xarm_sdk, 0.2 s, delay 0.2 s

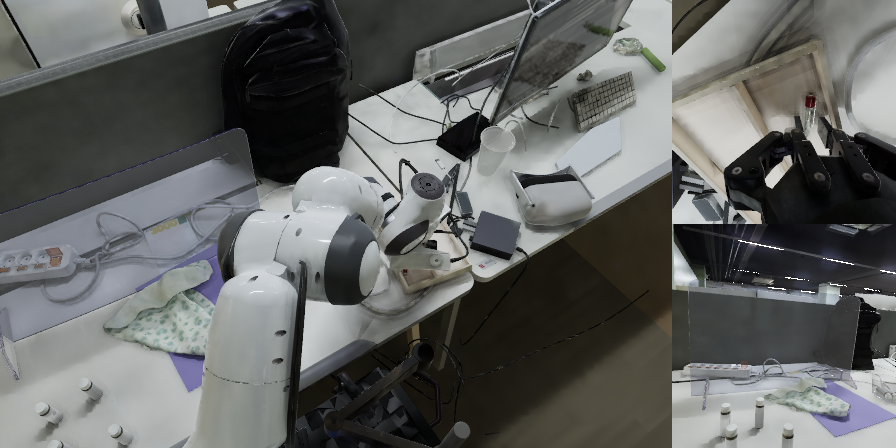R 364 -576 25, 11 -7 -99, 56 83 0, 27. Camera -114 -67 1078, 51 -32 -80, -53 -85 0
arm.set_servo_cartesian([363.6, -576.4, 25.2, 179.8, 7.8, 145.6])
arm.set_gripper_position(255)

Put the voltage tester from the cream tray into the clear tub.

arm.set_servo_cartesian([367.9, -583.4, 22.8, 180.5, 9.8, 145.2])
arm.set_gripper_position(262)
